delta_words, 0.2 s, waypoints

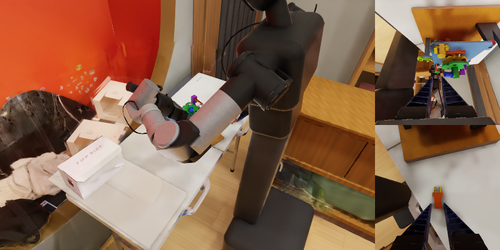R 255 923 1041, -45 87 -22, -43 0 90, 33. L 4 744 856, 56 71 43, -61 0 79, 24. Camera 942, 0 68 73, 100 0 0

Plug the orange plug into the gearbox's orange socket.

R left 2 down 4 near 1 tipaway 0 open 1 L right 0 open 1
